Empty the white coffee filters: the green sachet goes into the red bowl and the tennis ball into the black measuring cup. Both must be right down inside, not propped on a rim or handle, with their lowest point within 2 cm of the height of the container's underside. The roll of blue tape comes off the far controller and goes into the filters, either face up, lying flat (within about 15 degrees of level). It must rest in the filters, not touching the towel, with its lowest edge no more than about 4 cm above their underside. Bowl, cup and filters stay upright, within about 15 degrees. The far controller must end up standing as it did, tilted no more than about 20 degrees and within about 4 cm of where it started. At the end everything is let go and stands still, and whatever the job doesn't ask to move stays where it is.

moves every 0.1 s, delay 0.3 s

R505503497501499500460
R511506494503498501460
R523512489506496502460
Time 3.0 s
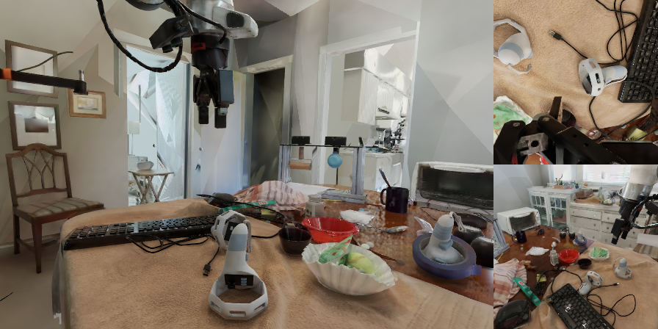C505 R483495378502599516450488585088e401395287

R533517484509495502460
R531517486509495502461
R533519485510495502471
R533519486511494502481
R536520485511493502492
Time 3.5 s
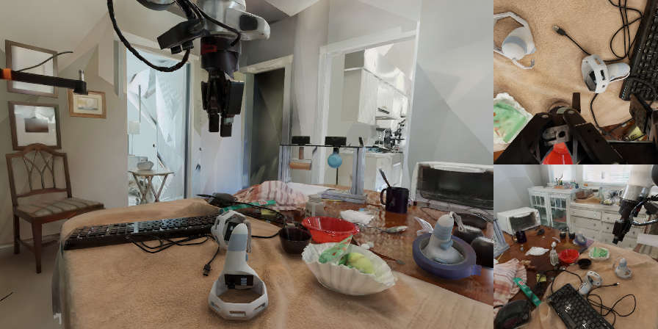C505 R489498375500598520447483583048e404395287

R540520483512493502500
R543520484512493502500
R545519485512493501500
R546520485511493501500
R546520486511492502500
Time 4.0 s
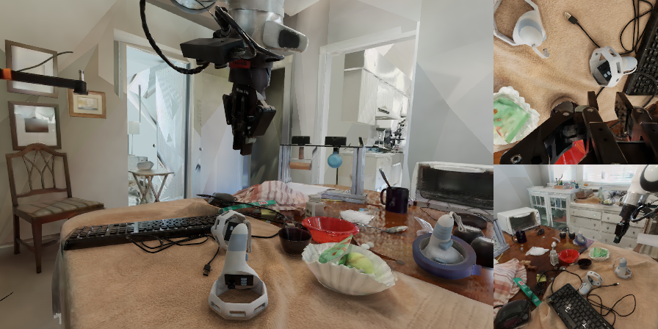C505 R500505367493594532443470576025e411395290

R544519486511492503500
R545519486511492503500
R545520485511492503500
R545520486511491503500
R545522486511491503500
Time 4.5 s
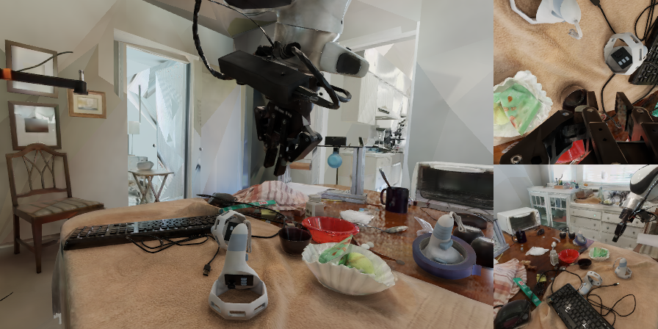C505 R515513360488589545439458567025e424398297

R545524487512491503500
R544526487512491503500
R542530488512491503500
R538531490512492503500
R534529494511493503500
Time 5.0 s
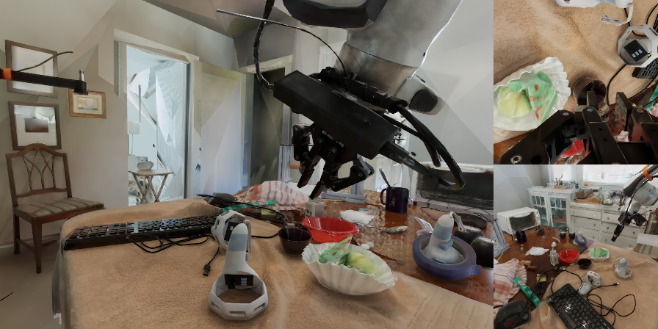C505 R530522352480580556435446554025e442406304

R529524497510493502500
R521514501507495501500
R516511503506496501500
R512508504506496500500
R510507504506496500500
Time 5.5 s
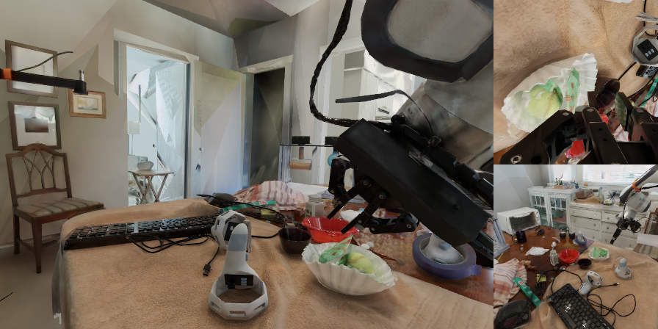C505 R540532347473573562434439544025e457417307

R509507502506497500500
R508506501506497500500
R508506501505498500500
R508505501505498501500
R508505502505498501500
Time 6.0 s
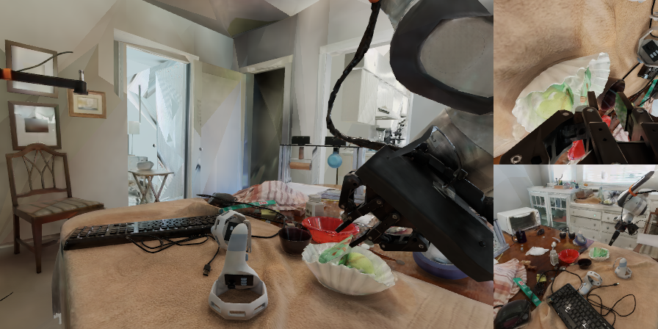C505 R543537347470570564433436539025e463423307

R507502503505498500500
R505500503504498500500
R504498503504499499500
R503496503503499499500
R503495503503499499500
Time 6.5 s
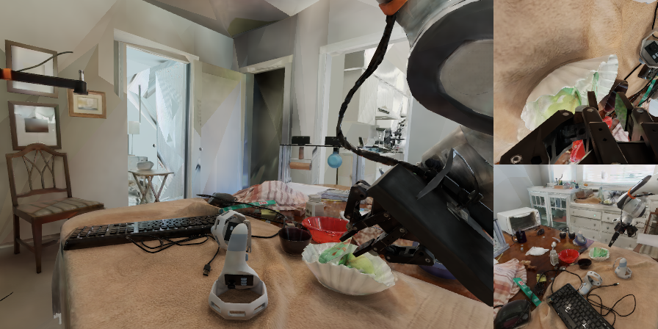C505 R545541347468568566434434536025e467426307

R503495503
R502496502
R501498501
hold
hold
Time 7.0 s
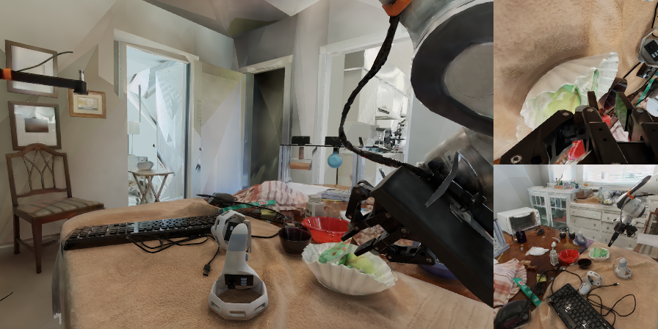C505 R545540347468567567433434534025e467427307

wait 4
R497507508498501500500
R495513514497501500500
R495515516496501500500
R495518516496502499500
R495518513496503499500
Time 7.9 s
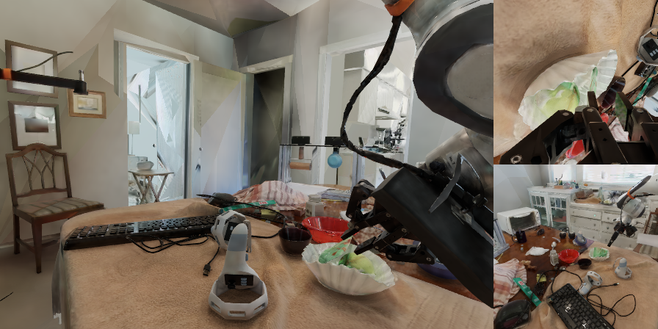C505 R545540348468566567433434533025e468428307

R495516511496503499500
R495513507497503499500
R495511505497503499500
R495510504497503499500
R495511504497503499500
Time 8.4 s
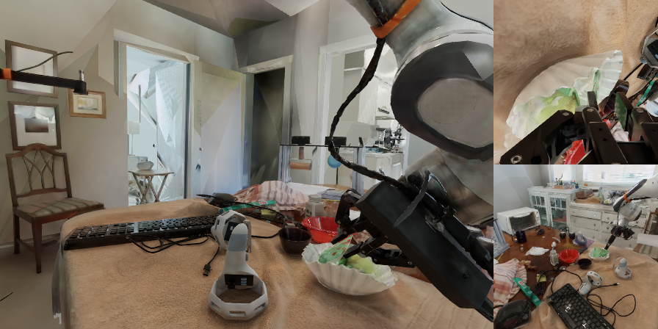C505 R543545354467567567432434533025e468429309

R495510504497503499500
R495509504497502499500
R495509503497502499500
R496507502497502499500
R497506500497502498500
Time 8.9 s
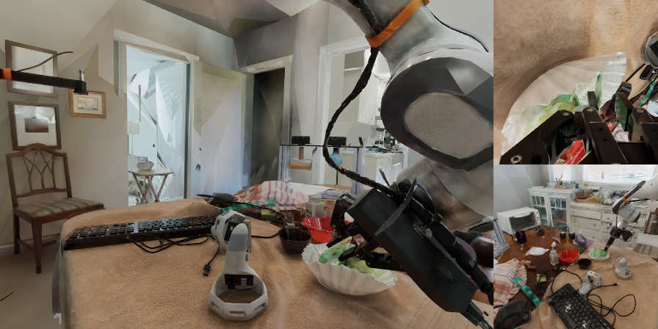C505 R542547356467567567433433533025e468430310

R497506499497503498500
R497505499497503498500
R497504499497502498500
R497504499497502498500
R496501500498501499475
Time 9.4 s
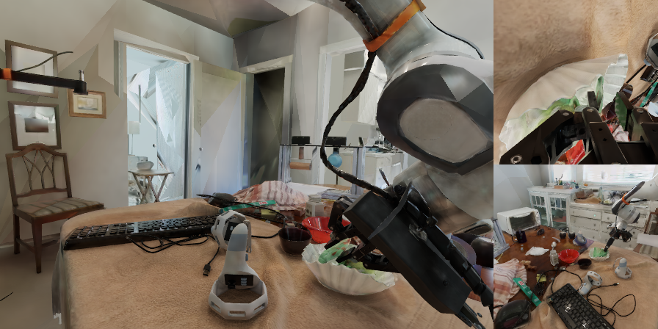C505 R542548357467567567433433533025e468430311

R496499500499501499475
R497496499499501500479
R499495498500501500489
R500496498500501500491
R500498498500500500492
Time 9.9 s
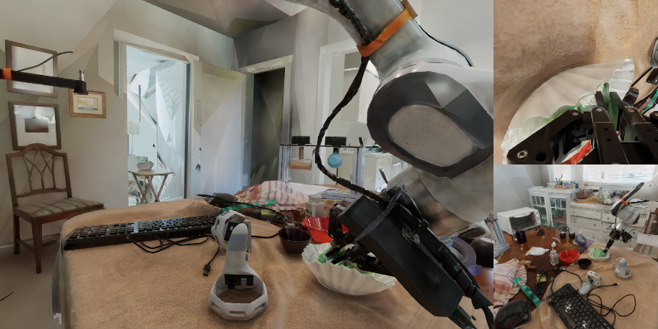C505 R541550357469569566433435536009e468429311

R500500499500500500492
hold
hold
hold
hold
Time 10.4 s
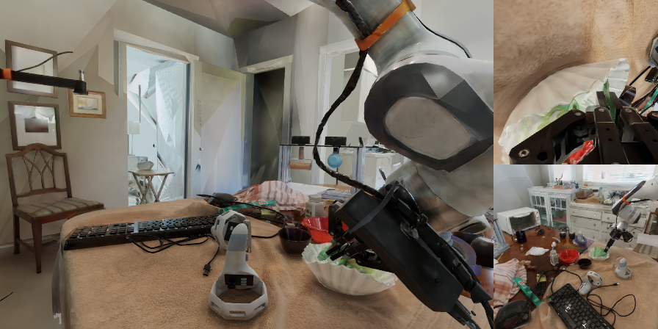C505 R540549357469569566433435536007e467428311

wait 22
R500490500499500499493
R501480501498500498493
R501461501496501496493
R500443501494502494493
R498432508490503491493
R493428514487503489493
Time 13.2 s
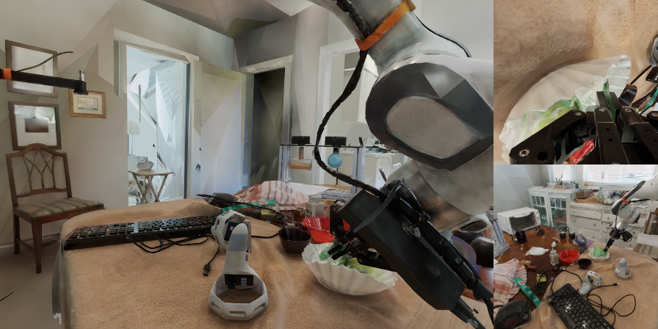C505 R542547357470569566431437536007e465426311

R488447526485504487493
R484468534484504487493
R482488530486504489493
R484502530487503490493
R488507529487504489493
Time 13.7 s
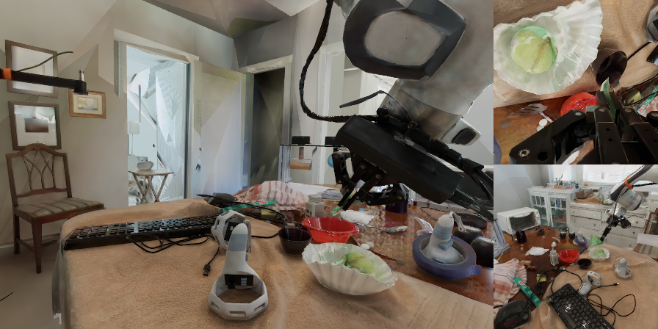C505 R547526365483580558424452544007e455416313

R491507527487504489493
R492505531487504489493
R493504535487504488493
R495503532488504488493
R496506534488504488493
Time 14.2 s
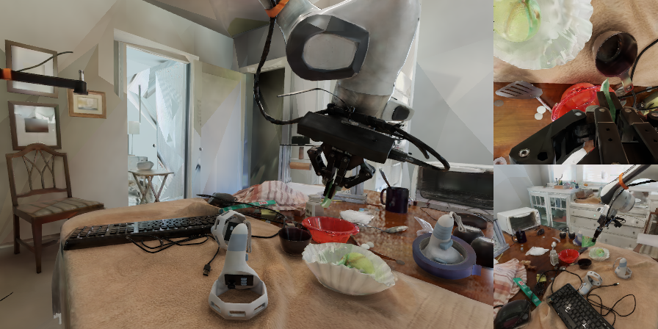C505 R545527382499590544419474553007e446413320

R499508534487504487493
R501509531488504488493
R504512531488504488493
R508512529489504488493
R511512526489504489493
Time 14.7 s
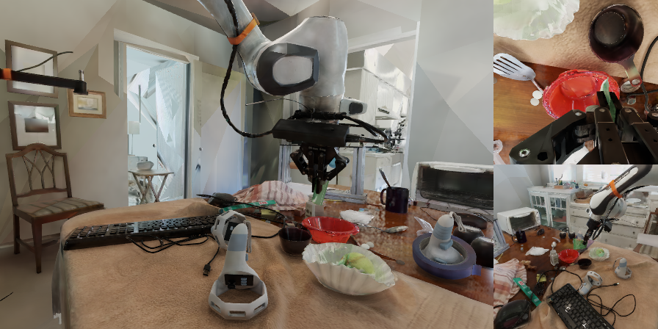C505 R543528397515594531418494557007e441414329

R512511522491503490493
R512511518492503491493
R512509513494503492493
R511508509495503494493
R510507507495503495493
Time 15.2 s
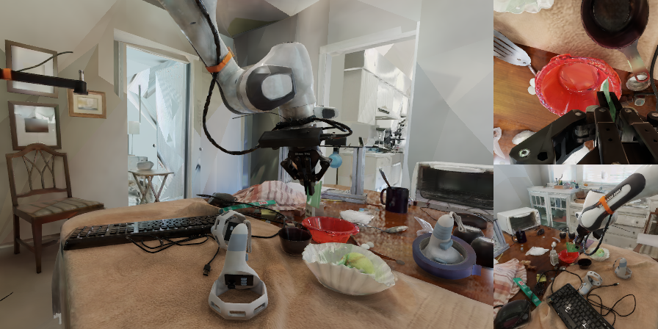C505 R543532408526594520420510559007e438419338

R509506505496502495493
R508505505496502495493
R507505505496502496493
R506505504496502496493
R505504502497502497493
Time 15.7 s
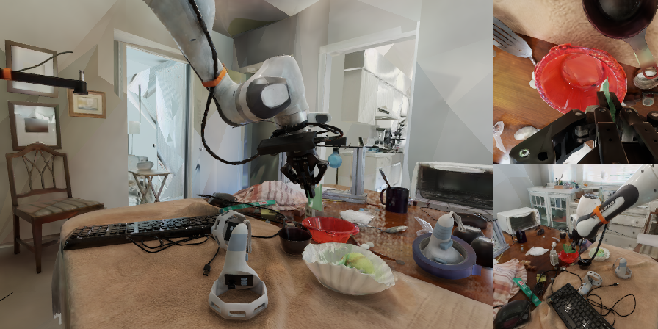C505 R545535412532593515421517559007e437424344

R504503500498502498493
R504501498
R504500496
R504500496
R503500496
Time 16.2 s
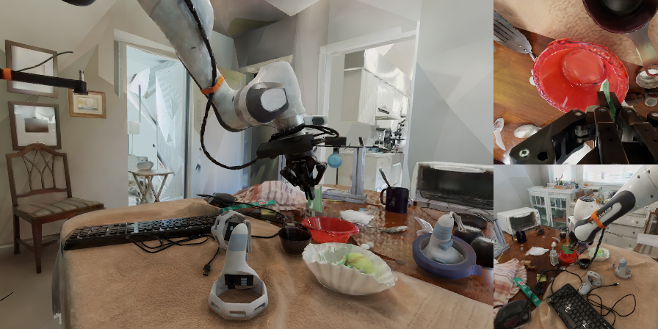C505 R546536414535593513422521559007e436426347

R502500497
R501501498
hold
hold
hold
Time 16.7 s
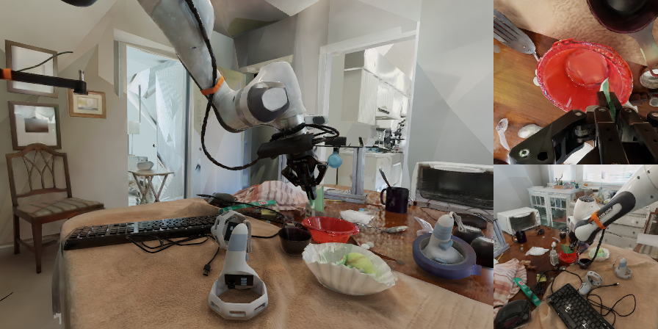C505 R547536414536593512423522559007e436426347

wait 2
R504511497500500499493
R507520495500500498493
R507523494
R504526497
R501524500
R499520502
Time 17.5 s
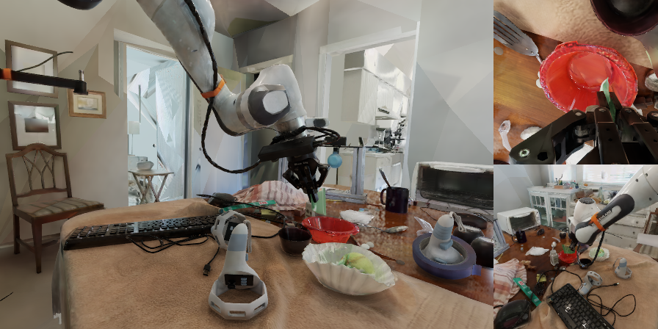C505 R548538412537592511423524560007e437428347

R499515504
R498512504
R498510504
R497511503
R497511502
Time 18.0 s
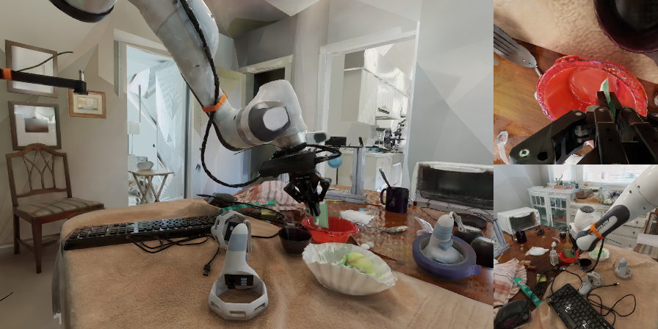C505 R549546411538592510424526559007e439432349

R497510502
R497510502
R497507502
R497505502
R497504502
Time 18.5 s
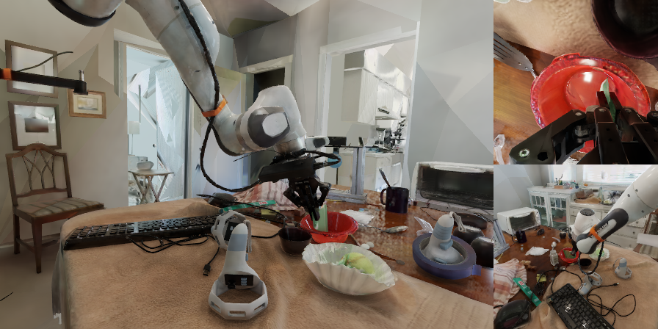C505 R549550411539592510423526559007e440433350

R497504502
R497504502502501501538
R497504502502500501538
R497503502501500501536
R498501501501500500526
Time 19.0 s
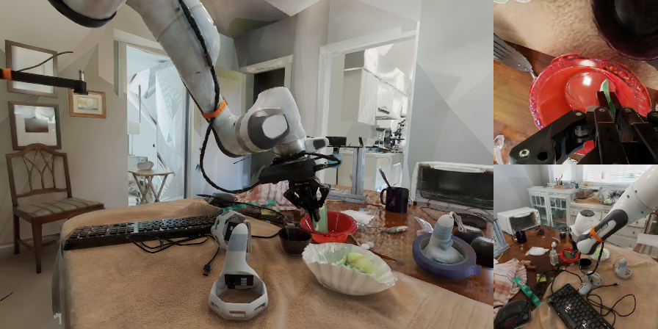C505 R549550411539592511424525559009e440434350

R500498500501499500517
R500497500500499500507
R500498499
R500498499
R499498499
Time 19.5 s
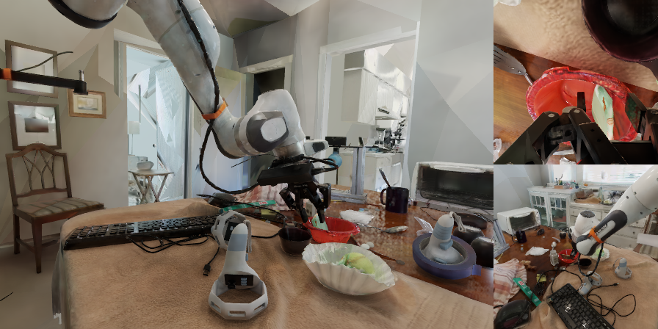C505 R548551412538592511424524561045e440434350

R499498500
R499498500
R499498500
R499498500
R499498500
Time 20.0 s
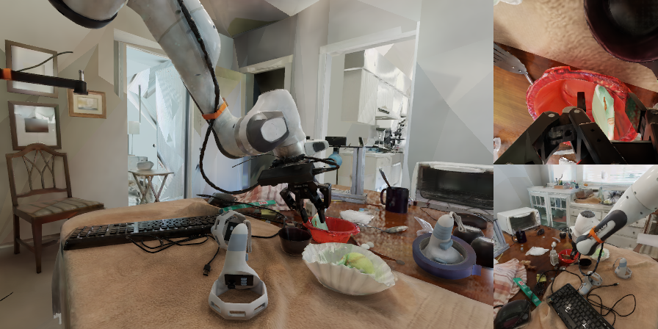C505 R548551411538592512423524560045e441434350

R499498500
hold
hold
hold
hold
R499501499
R499501499
R499501499
R499501499
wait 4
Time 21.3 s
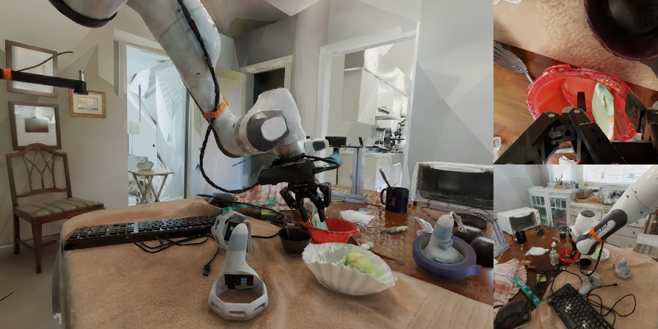C505 R548551412538592512423524560045e440433350

R496490498
R492481497
R485464492
R478450486499501500500
R480455471497505502529
R484464458496508504529
R490477452495510505526
R497489448494511505516
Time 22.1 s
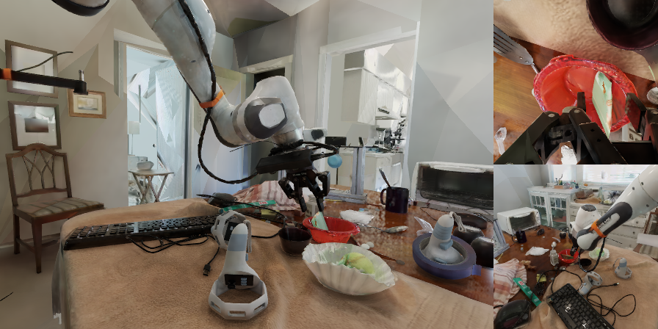C505 R546540410538592511424524560048e437427347

R501496448494512505506
R504500451493513505500
R506501452493513504500
R508501452493513504500
R509501452493513504500
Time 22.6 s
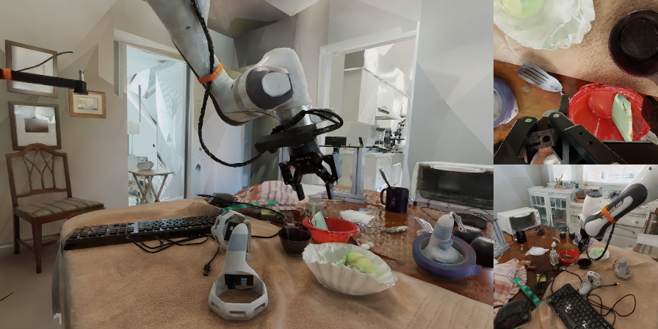C505 R545534394531595502429522566074e434420341

R511504453493513504500
R512506457494513503500
R512507463494512503500
R513507470494510502500
R512505481495507500500
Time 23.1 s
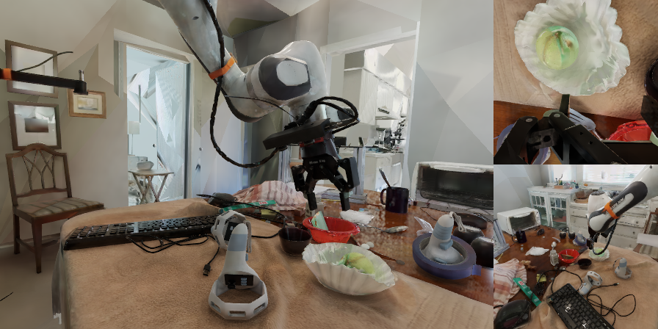C505 R547536374521597489438522575073e436419339

R514506487495506499500
R514509490495506498500
R515510491495505498500
R515511492495505498500
R515510493495505498500
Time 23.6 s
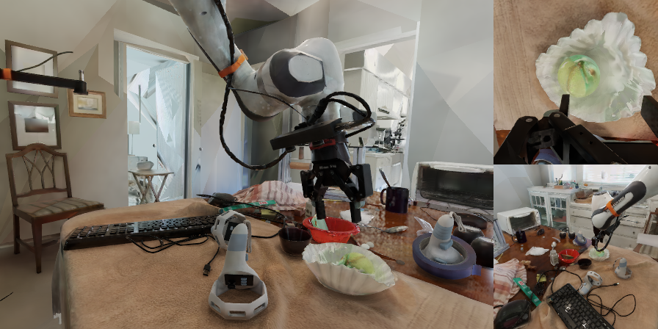C505 R547538365515598485443521579073e438420338

R515509494495505498500
R515509494496505498500
R515509494496505498500
R514507496496504498500
R513505499497503498500
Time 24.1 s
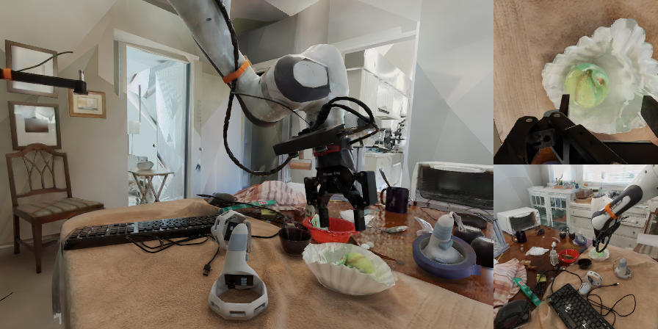C505 R548541362513597482445522581073e440421339

R512503501498502497500
R511503502498502497500
R511502502498502497500
R511502502498502497500
R510503501498502498500
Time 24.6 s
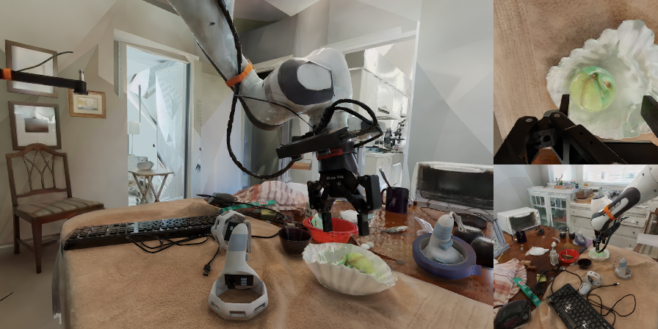C505 R549542361512597480446523581073e441423340

R508503500
R505502499
R502500499
hold
R498498500
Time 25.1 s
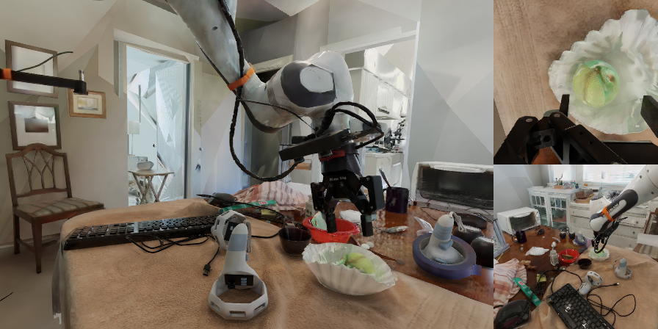C505 R551543361514597478449526582073e442425341

R497498500
R497499500
R497499500
R498499500
R498499500
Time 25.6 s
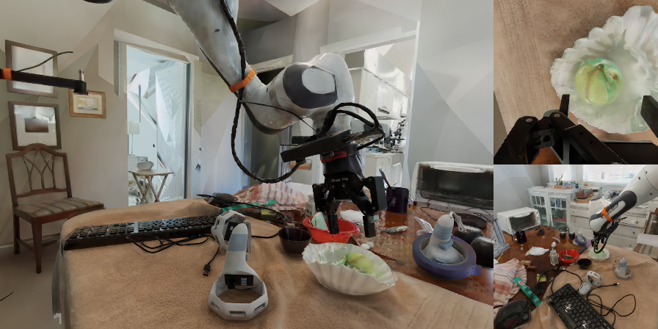C505 R552543361514597478449526582073e442425342

R498499500
R498499500
R498499500
R498499500
R498499500
R498499500
R498499499
hold
R498500499
R499501499
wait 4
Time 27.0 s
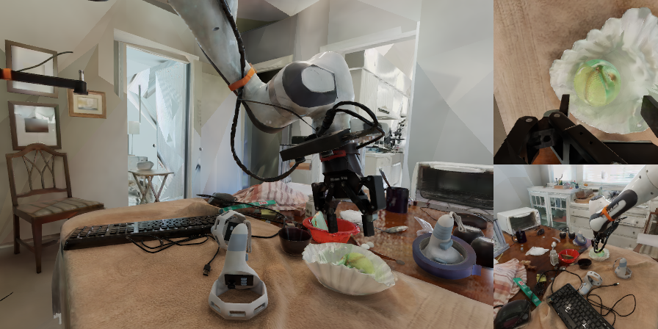C505 R551543361513597478449526582073e442425341

hold
R504513498
R507524497
R508525496
R512529495
R513529496
R514529498
R513525499
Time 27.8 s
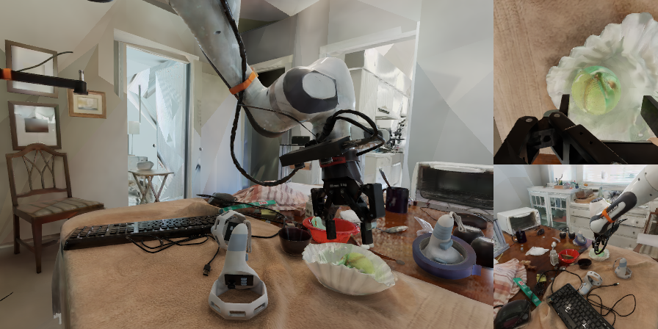C505 R550547360511597478449525582073e444426341

R513522500
R512519501
R512518502
R512518502
R512515503
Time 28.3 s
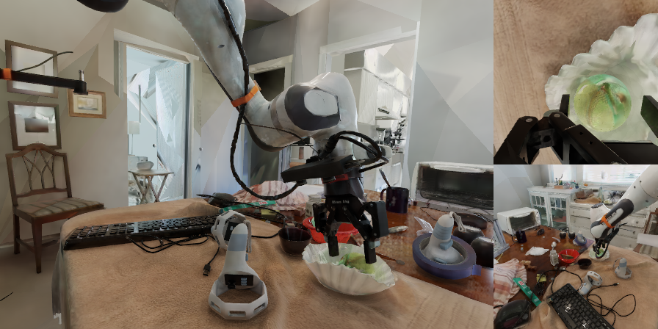C505 R551554358512597477449526582073e447429342

R510515502
R509515501
R509513502
R508512502
R508510502
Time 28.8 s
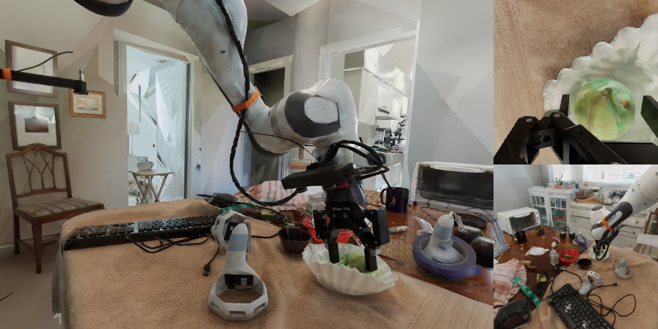C505 R551557357512597477449526582073e448430342

R508510502
R508509502
R508509502
R508508501
R507506501500499499460
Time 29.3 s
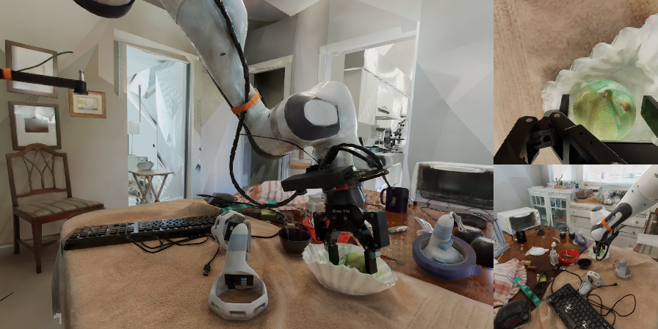C505 R552558357512597477449526582073e448431343

R506502501500499499460
R505499501500500499460
R503498501500500499460
R502498501500500500460
R501499500499500500460
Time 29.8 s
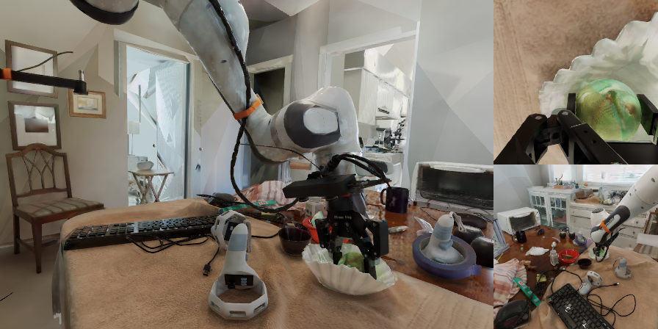C505 R553560357513597478448525582062e449433344

hold
hold
R498499499
R498499499
R497499499
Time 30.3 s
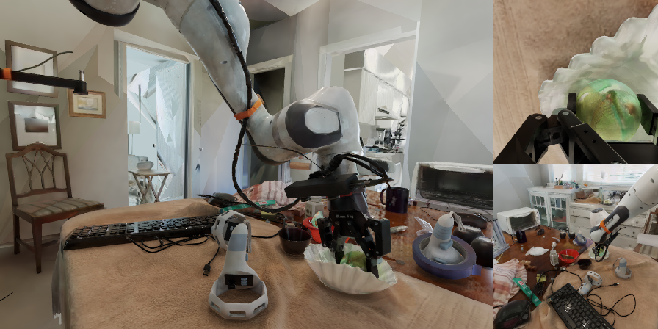C505 R554560358514597478449526582062e449433344

R497499499
R497499499
R497499499
R497500499
R498500499
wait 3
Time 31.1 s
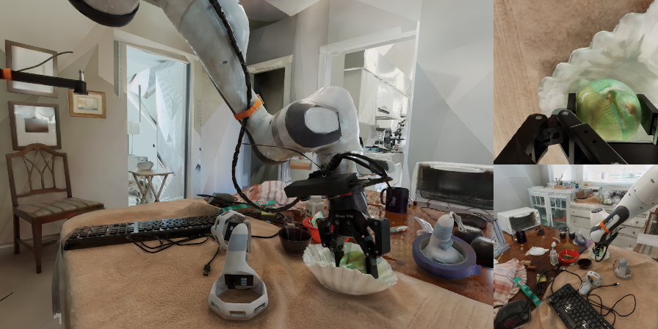C505 R554560358514597478448526582062e448433344

R499488501501500500490
R498476503502499501490
R495454507505498503490
R492435512507497505490
R483430527509496506490
R474433541511495507490
R469454547510495506490
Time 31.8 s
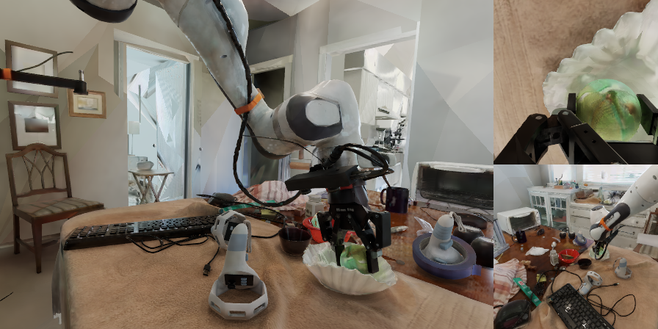C505 R554555358513597479448525582062e447431343

R468474549508495505490
R470490547506496504490
R477498535505498503490
R479501535505499503490
R480501536506500504490
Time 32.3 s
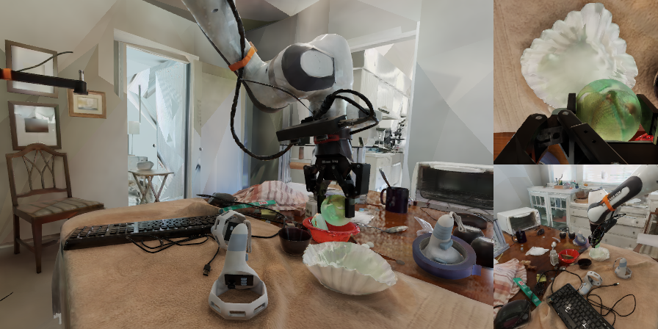C505 R546536373507599489443513581062e442420337

R481500538506500504490
R483499536506500503490
R490499527505501502490
R492502522504501502490
R494505519504501502490
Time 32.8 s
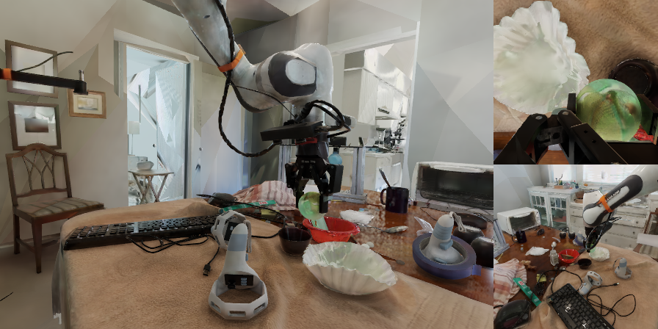C505 R537537386503600494440507580062e440420338

R495506518504501502490
R496507518504501501490
R498507516503501501490
R500506516503501501490
R501506516504501500490
